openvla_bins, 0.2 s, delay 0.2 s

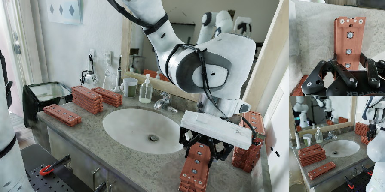R 160 190 454, -11 92 38, -88 -27 40, 61. Camera 401, 11 -92 -38

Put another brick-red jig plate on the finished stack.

128 128 128 128 128 128 60
